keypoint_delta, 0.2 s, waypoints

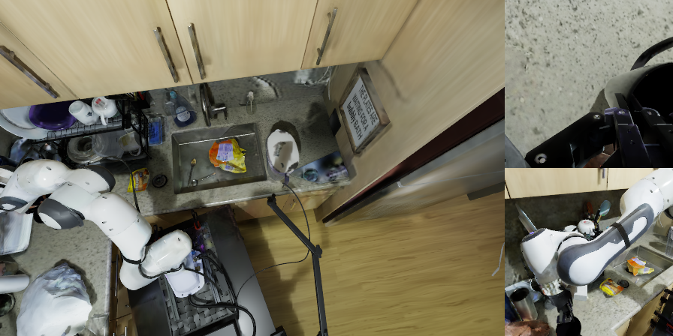R -930 1132 259, 15 98 -14, -45 -6 -89, 7. Camera 1464, 0 93 37, 100 0 0

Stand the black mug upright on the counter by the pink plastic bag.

R488513509500500488506500501
